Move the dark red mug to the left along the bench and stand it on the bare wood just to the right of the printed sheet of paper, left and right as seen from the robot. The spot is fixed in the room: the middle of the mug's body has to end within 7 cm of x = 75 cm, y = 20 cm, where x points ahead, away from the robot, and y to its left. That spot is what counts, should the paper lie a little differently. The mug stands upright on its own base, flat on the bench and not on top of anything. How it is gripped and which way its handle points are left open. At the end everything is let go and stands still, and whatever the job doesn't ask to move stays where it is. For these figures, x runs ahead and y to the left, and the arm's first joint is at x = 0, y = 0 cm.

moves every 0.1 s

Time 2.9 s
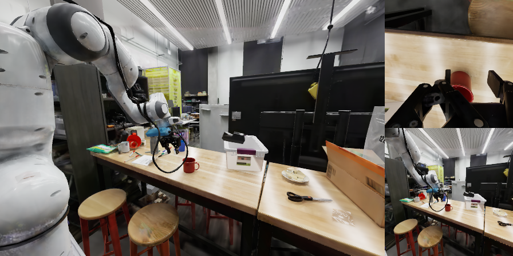C510 R478575454523597507414516549058e431461346

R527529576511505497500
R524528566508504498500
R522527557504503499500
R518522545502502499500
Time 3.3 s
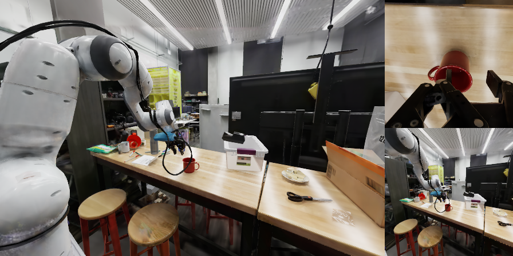C510 R484583471524596514416514552055e439469359

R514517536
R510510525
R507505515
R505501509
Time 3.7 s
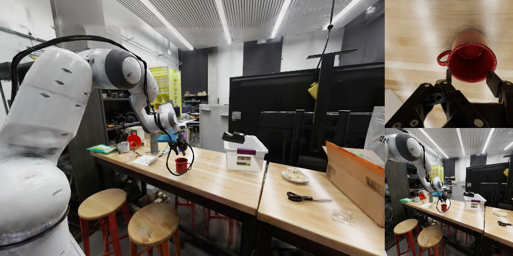C510 R486587477524596515416513552055e443473365

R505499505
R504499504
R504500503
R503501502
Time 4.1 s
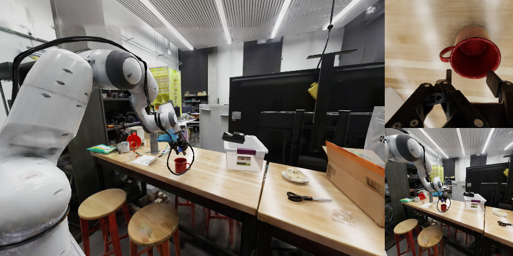C510 R487586478525596515416514553055e443474365

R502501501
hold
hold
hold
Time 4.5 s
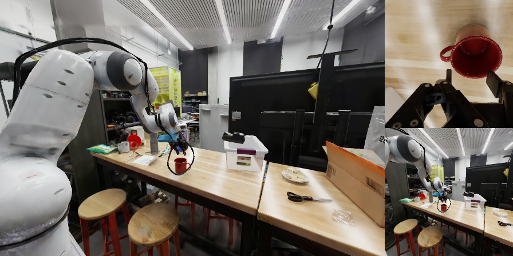C510 R487587479525596515416514553055e443474366

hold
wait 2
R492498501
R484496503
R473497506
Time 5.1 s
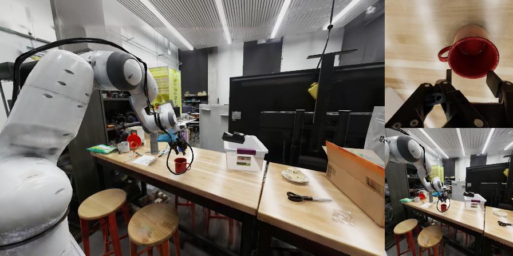C510 R485586479525596514416514553055e442474366

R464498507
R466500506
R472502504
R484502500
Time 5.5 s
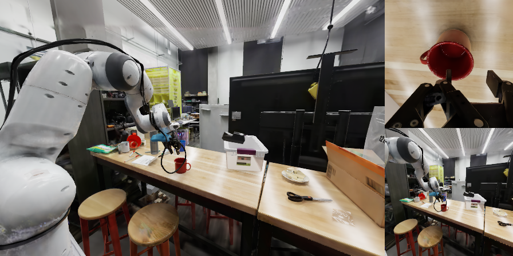C510 R475587482526596514416514553055e439474368

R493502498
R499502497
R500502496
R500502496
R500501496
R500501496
